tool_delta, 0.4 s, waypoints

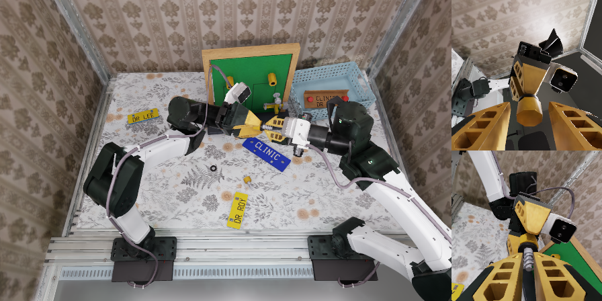R 89 586 395, -92 16 37, 23 -56 80, 10. L 59 589 402, 91 -15 -38, -24 -95 -20, 44. Camera 950, -3 87 49, 100 3 0

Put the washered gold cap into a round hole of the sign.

R500500500500500500490 L502499498500500501501
